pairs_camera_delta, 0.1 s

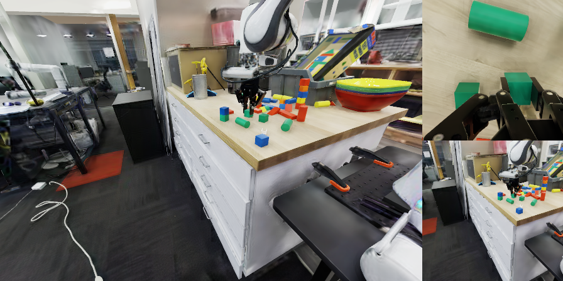R 160 -126 656, 6 87 48, -67 -32 67, 28. Camera 249, -6 -88 -47

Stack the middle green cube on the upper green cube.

position x=+35 y=-31 z=-38 rotation rx=-0.6 ry=-0.2 rz=+0.0 grip=-10
